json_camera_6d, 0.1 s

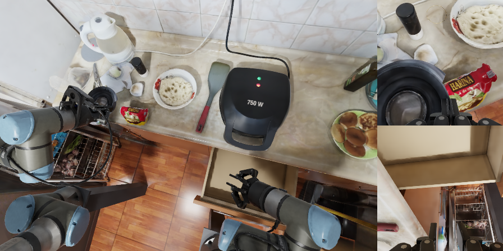R 159 203 670, -45 -6 89, -39 91 -14, 27. L -310 -65 708, 35 -24 91, 81 55 -17, 5. Camera 814, -13 -25 -96
{"right": {"position": [0.159, 0.203, 0.670], "rotation": [0.799, 0.412, 0.437, -0.395, 0.909, -0.136], "gripper": 0.027}, "left": {"position": [-0.310, -0.065, 0.708], "rotation": [0.462, -0.797, -0.390, 0.815, 0.555, -0.168], "gripper": 0.005}}

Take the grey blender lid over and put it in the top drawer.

{"right": {"position": [0.148, 0.193, 0.665], "rotation": [0.796, 0.425, 0.431, -0.403, 0.903, -0.147], "gripper": 0.027}, "left": {"position": [-0.304, -0.060, 0.694], "rotation": [0.485, -0.779, -0.396, 0.795, 0.582, -0.172], "gripper": 0.000}}
